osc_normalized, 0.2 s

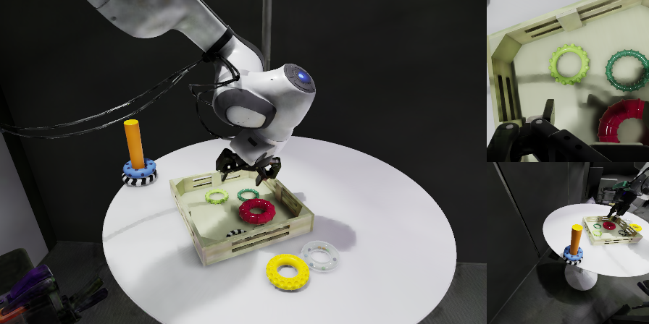R 654 34 93, 3 51 -86, 81 -51 -27, 88. Camera 183 -484 522, 60 64 -47, 73 -68 0

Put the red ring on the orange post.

[-0.004, -0.101, -0.052, -0.013, -0.068, -0.001, -1.00]
